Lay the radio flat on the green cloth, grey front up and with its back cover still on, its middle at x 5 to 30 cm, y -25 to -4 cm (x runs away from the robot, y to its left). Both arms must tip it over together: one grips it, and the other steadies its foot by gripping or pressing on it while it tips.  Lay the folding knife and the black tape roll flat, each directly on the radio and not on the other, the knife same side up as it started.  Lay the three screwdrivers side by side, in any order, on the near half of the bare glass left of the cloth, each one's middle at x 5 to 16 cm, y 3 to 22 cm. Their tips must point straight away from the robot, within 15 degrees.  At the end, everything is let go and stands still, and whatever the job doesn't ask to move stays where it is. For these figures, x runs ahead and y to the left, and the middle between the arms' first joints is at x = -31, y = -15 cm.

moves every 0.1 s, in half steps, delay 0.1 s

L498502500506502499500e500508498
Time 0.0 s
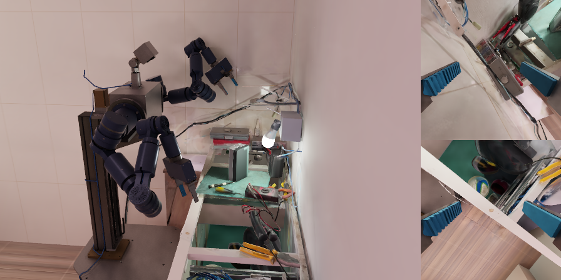C520 R481680574531595497553481417091e443655531 L530618782557582496440538430092e484607741

L498502496522512498500e499526492
L495506494540522496500e501550488
L491510489556530497500e498570484
L488514481566536500500e494582482
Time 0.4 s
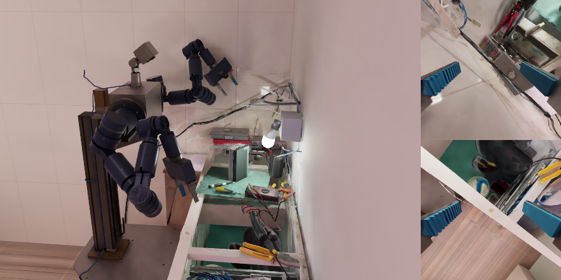C520 R481680574531595497553481417091e443655532 L529619783559580508434553447092e484614740

L487516471569540503500e488586485
L486516463567540506500e485582487
L486516459561538506500e483574490
L489516465547532507500e483558494
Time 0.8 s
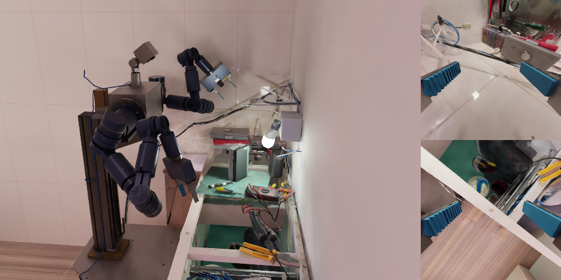C520 R481680574531595497553481417091e443655532 L525622776563571531424565506092e482632737

L494512477529520505500e487534495
L497504488510508501500e494514497
L499500494
L502500496
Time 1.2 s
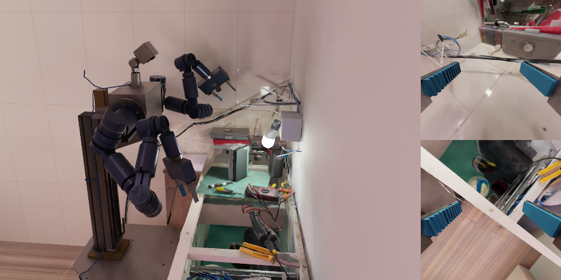C520 R481680574531595497553481417091e443655532 L524624773565568535424562519092e480638737

hold
L500498496
L500498496
hold
L504504500504502504500e500502500
L516514498513510513500e500508502
L530532499523522526500e501512506
L542550498530532537500e499518508
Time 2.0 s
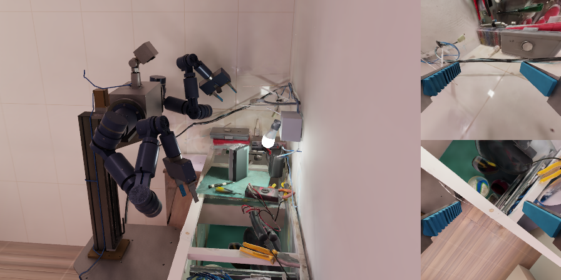C520 R481680574531595497553481417091e443655532 L526626772562571535421554529092e480639737

L550568493535540547500e499524510
L553588489537550553500e497528512
L555610485534558557500e495532513
L548628481528562560500e495532515
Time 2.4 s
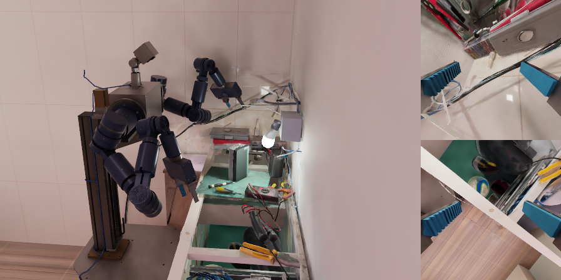C520 R481680574531595497553481417091e443655532 L538643770546581537426512566092e480644739

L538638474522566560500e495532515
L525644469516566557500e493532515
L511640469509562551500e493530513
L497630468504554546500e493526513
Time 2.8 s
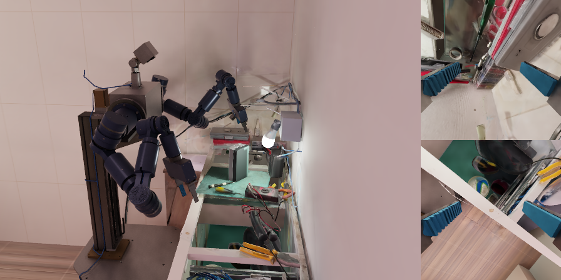C520 R481680574531595497553481417091e443655532 L545677764522592532479473594092e478651742

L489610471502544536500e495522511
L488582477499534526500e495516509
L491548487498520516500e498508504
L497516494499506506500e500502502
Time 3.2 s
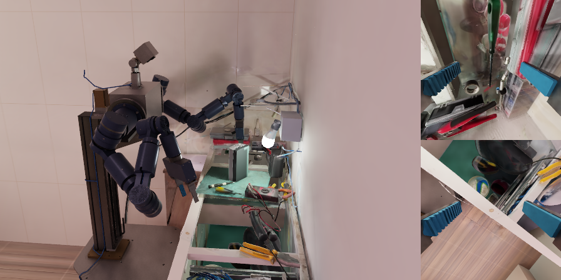C520 R481680574531595497553481417091e443655532 L543694759511595528508471595092e477655744

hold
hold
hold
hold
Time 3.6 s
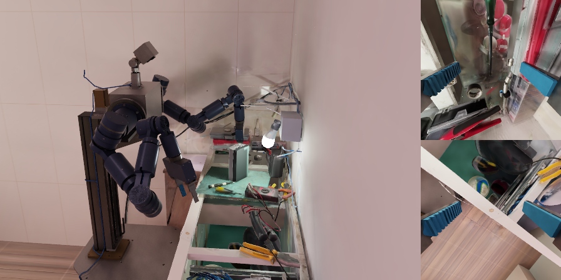C520 R481680574531595497553481417091e443655532 L543696759509596527510472595092e477656744

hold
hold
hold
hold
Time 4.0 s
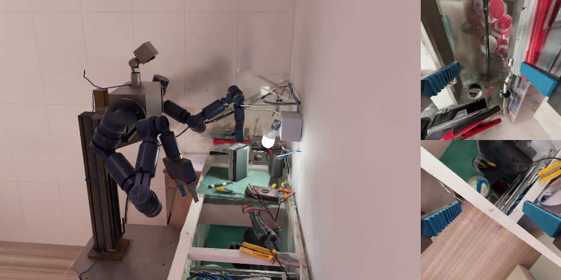C520 R481680574531595497553481417091e443655532 L543696759509596527510472595092e477656744

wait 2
R505502506502502500500e504502504
R518508520506510501500e516508519
R532516541510520503500e534516537
R544526562512526503500e545522554
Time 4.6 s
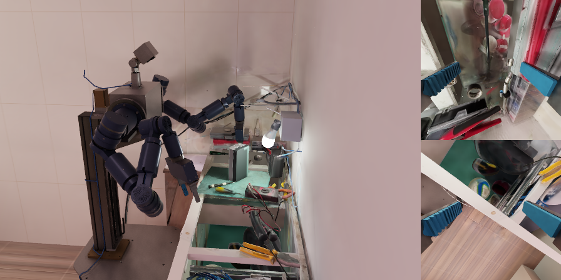C520 R483681577530595498548484414091e445656535 L543696759509596527510472595092e477656744

R554532581515532505500e551526571
R558536599515538505500e557528589
R555540613512540503500e554530603
R550540622510540501500e547528614
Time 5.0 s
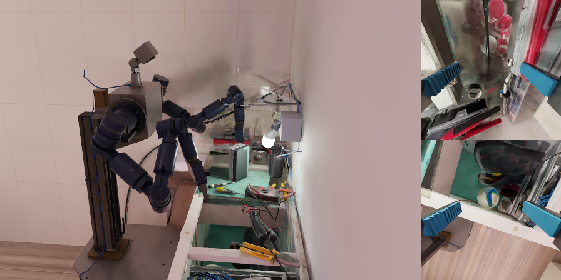C520 R495688596527596501522495403091e456662551 L543696759509596527510472595092e477656744

R545536628508540497500e540522621
R537530631505540493500e530518624
R527522628505536491500e520512623
R518512621505532487500e509506614
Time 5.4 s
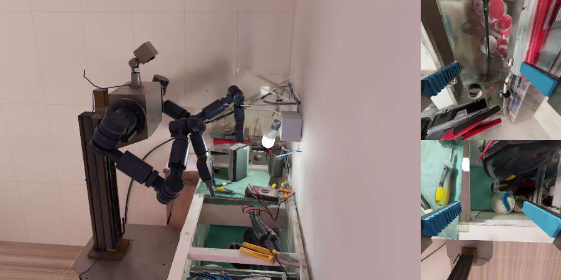C520 R504696623529596497490500401091e464666576 L543696759509596527510472595092e477656744

R510504607505528485500e504502600
R507498590505522487500e498498583
R504496566503516490500e496496563
R500496538501508494500e496498537
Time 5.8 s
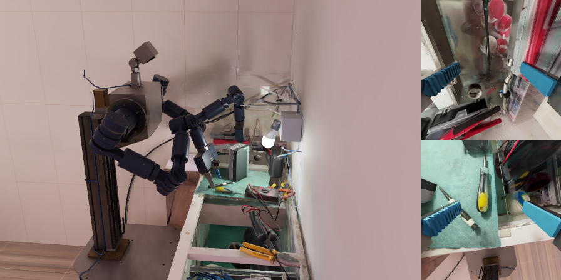C520 R507697644537593493470505405091e465667596 L543696759509596527510472595092e477656744

R499498514e499500512
hold
hold
hold
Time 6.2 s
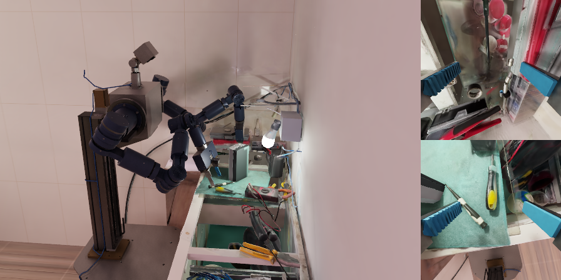C520 R507696648539592493468506405091e464666600 L543696759509596527510472595092e477656744

hold
R502510502500502500460 L500500500500500500460
R504518502500504500460 L500500500500500500460
R504512502500502500468 L500500500500500500460
R504512502500502500486 L500500500500500500475
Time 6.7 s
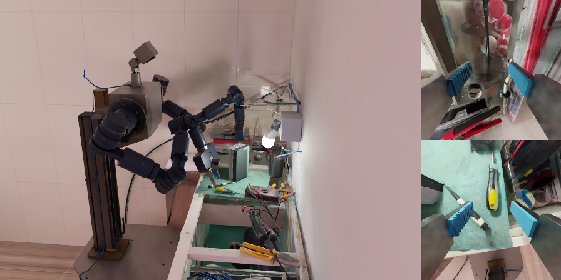C520 R507699648539592493467507406047e464667600 L543696759509596527510472595040e477656744

R504516502500502500495 L500500500500500500490
R502514502
R502512500 Le505508512
R502512500 Le505508514
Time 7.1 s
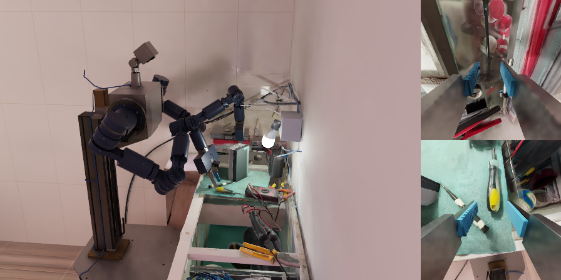C520 R508701649539592492466507406043e463668600 L543695759510596527511472595031e477656745

R502512500500502500500
R502510500
R502510500
R502510500e503496490
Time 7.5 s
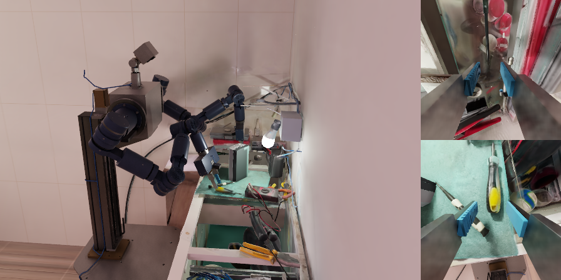C520 R508704649538592492465507407043e463669599 L544695759510596527511472595031e478656746

R502508500e505496489
R502506498
R502506498
R502506500
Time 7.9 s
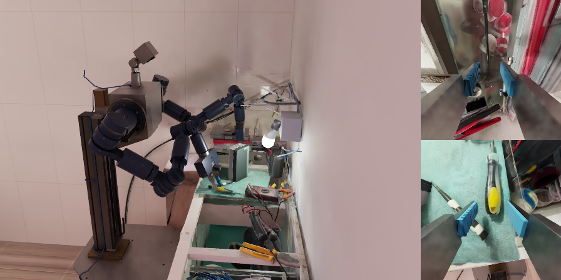C520 R509706649539592492465507407043e463669598 L544695759510596527511472595031e478656746

R500504500
R500504500
R500504500
R502504500
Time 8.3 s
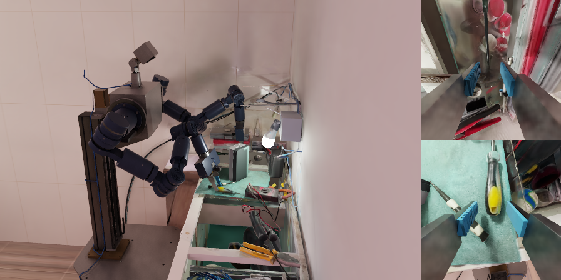C520 R509706649539592492465507407043e463669598 L544695759510596527511472595031e478656746

R502506500 Le503506510
R500504500 Le503506510
R500504500
R502506498
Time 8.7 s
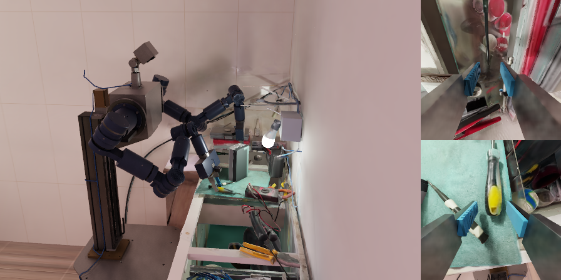C520 R509707649538592492465507407043e462669597 L544695759510596527510472595031e479657747

R502506498
R500504500
R500504500
hold
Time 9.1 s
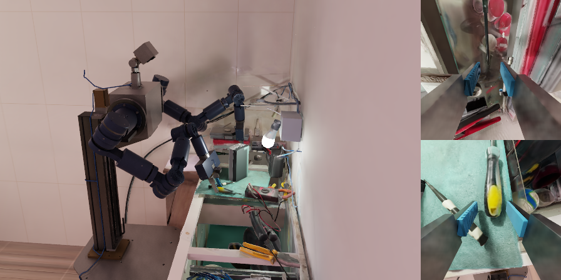C520 R509708649538592492465507407043e462670597 L544695759510596527510472595031e479657747

hold
hold
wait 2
R500500500500500500460
R500500500500500500460
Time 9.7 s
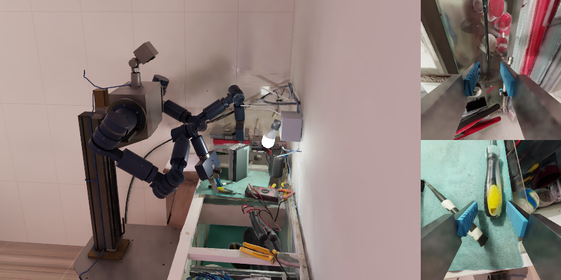C520 R509709649538592492465507407034e462670597 L544695759510596527510472595031e479657747

R500500500500500500476
R500500500500500500476
R500500500500500500476
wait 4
R498490500
R496480502
R496478502
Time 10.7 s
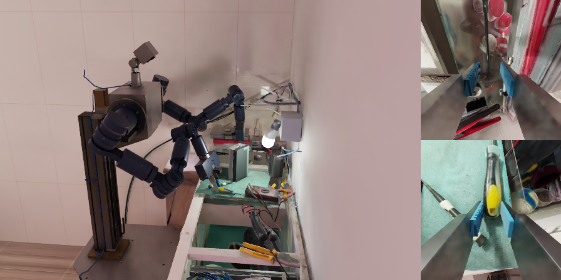C520 R509708648538592491464506407024e462669597 L544695759510596527510472595031e479657747

R496478502
R496476502
R496476502
R496478502
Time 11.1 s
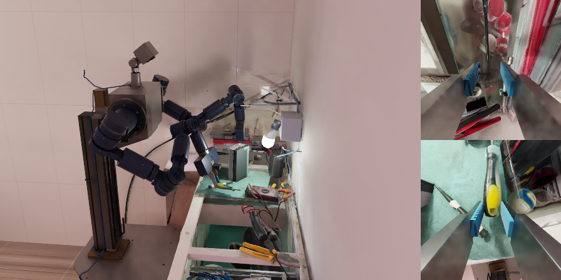C520 R508702648538592491464506407024e464667599 L544695759510596527511472595031e479657747

R496478502
R498486500
R500496500
hold
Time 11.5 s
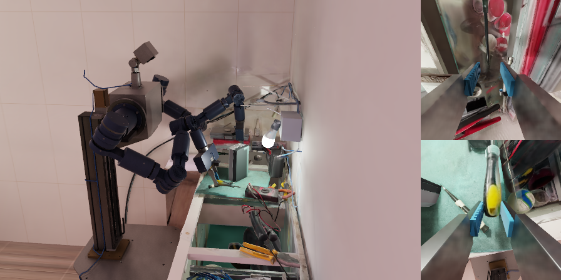C520 R508700648538592491464506407024e464667601 L544695759510596527511472595031e479657747

hold
R460494568521488510490e488510521
R384462688563462532490e466526562
R367440700572458535490e460526566
R433464593534482515490e479512532
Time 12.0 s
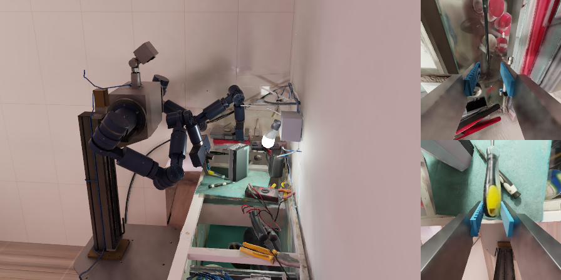C520 R493694673524594524478529407024e461669607 L544695759510596527510472595031e479657747

R486492517506498501490
hold
hold
hold
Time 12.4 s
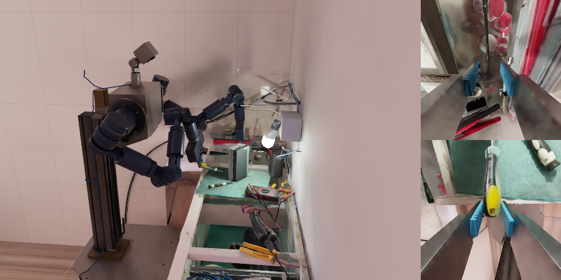C520 R487691680519592534481537409024e458671610 L544695759510596527510472595031e479657747

R500504504502496502490e500502496
R502510516511488505490e495510488
R505516530519482508490e490520479
R508518537527480509490e485526473
R514516539533480507490e479530468
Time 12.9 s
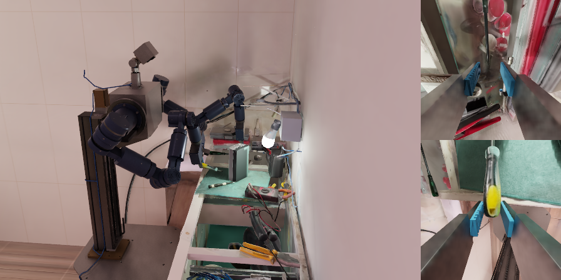C520 R488693685511589545489546412024e457673607 L544695759510596527511472595031e479657747

R521512534535482505490e479530468
R525506526534488501490e479526470
R524502516528494499490e482522476
R517500508516496500490e489512487
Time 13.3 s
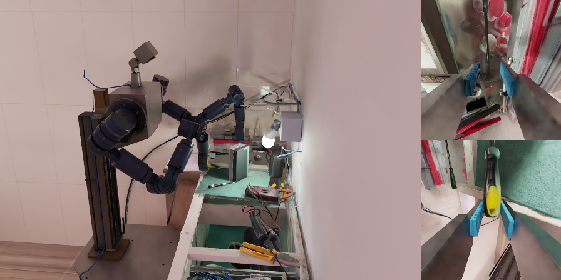C520 R494695692503573568499568427024e453679601 L544695759510596527511472595031e479657747

R506500503e498504496
hold
hold
hold
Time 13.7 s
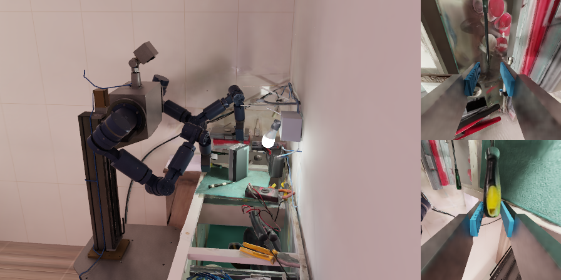C520 R494695692502571570499570429024e452680600 L544695759510596527511472595031e479657747

hold
L497504494498500500500e498502500
L492512475490496501500e496506500
L483522447480492502500e494508501
L475526426470490505500e490512499
L463528409463486508500e488516501
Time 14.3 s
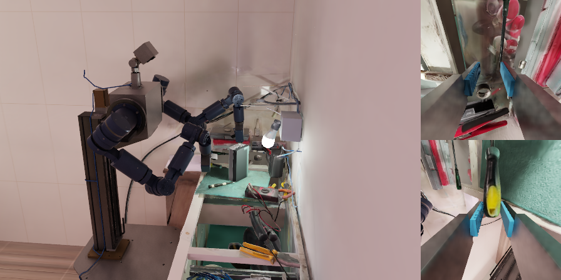C520 R494695692502571570499570429024e452680600 L541699749507599514505486599031e477659747

L454524396459482510500e486520501
L445516389457482516500e484520500
L437504388456484520500e484518500
L431492392456484522500e482522500
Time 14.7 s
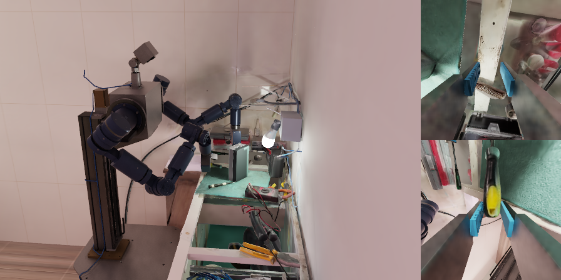C520 R494695692502571570499570429024e452680600 L531703728498599485492514599031e475662747

L428482403460484526500e482522502
L429472412463486528500e484518502
L433466428466490525500e484518500
L440466444472492523500e484516500
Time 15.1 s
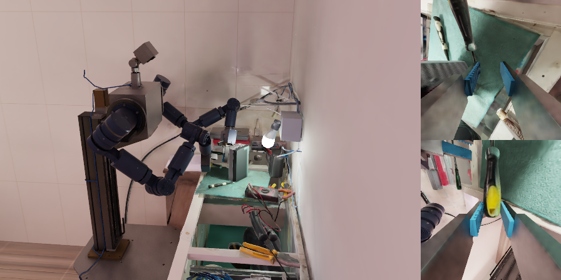C520 R494695692502571570499570429024e452680600 L516698707484588455475540588031e471667748

L450470457478494522500e488512501
L463476471483496516500e492508501
L479484486491498509500e494506501
L491496495e498500500
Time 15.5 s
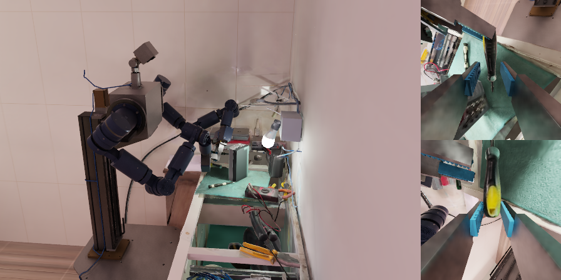C520 R494695692502571570499570429024e452680600 L506692698475577442465549580031e469669748

hold
hold
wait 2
L496506496500498500517
L491510493500496502517
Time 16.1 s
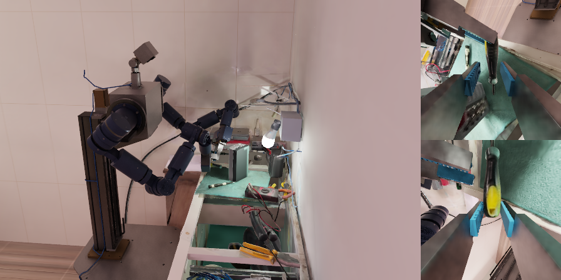C520 R494695692502571570499570429024e452680600 L505692698473576441464549579044e468670747

L489510493
L491510493500498502500
L493512493
L493510493500498502500e497514514
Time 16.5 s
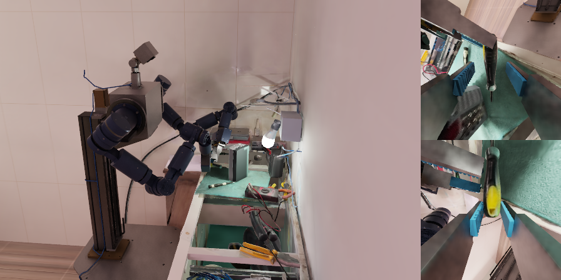C520 R494695692502571570499570429024e452680600 L503694696473576441462548579048e466671747

L495508494e502514516
L498510496
L497508494
L498506496
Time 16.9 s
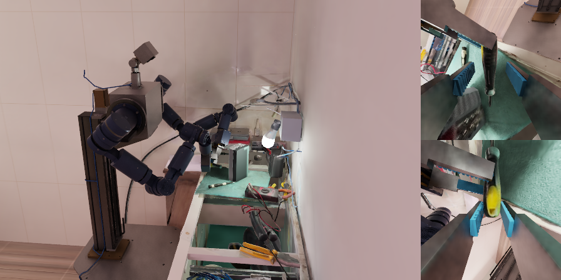C520 R494695692502571570499570429024e452680600 L502696695473576441460547579048e465673748

L498506496
L498506496
L500506496e504510516
L500504496e506510518
